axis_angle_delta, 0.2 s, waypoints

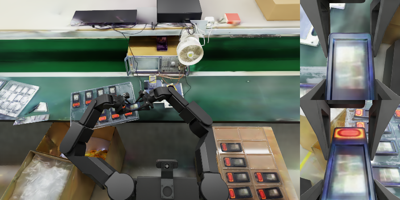R 488 164 896, -23 84 -48, 96 26 0, 54. L 475 213 898, 18 -70 -70, -97 -25 0, 54. Camera -123 48 1860, 56 3 -83, 2 -100 -3

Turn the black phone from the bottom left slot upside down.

right rotation: 0.84 0.53 -0.14 0.6; gripper: 4.2
left position: -0.1 0.3 -0.4; rotation: -0.35 0.07 0.93 0.8; gripper: 4.2
